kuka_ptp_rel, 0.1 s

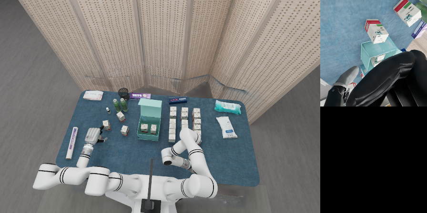R joints 88 -108 8 -94 89 92 50, 212 -276 85, 74 -5 -67, -23 -96 -18, 44, tips -21 94 126, -32 135 135, -30 88 80, -45 93 66, -61 88 57. L joints 0 -67 -5 -96 92 82 2, 314 353 212, 40 -59 -70, 90 11 42, 52, tips -4 84 133, 11 132 144, 18 90 83, 33 90 74, 51 91 69. Camera -86 -44 1317, 50 4 -86, 7 -100 0

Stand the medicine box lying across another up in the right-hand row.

R: PTP_REL {A1 -3.41, A2 6.19, A3 2.48, A4 -2.70, A5 1.37, A6 -2.20, A7 -2.68}
R: GRIP(26.9)
L: GRIP(56.7)
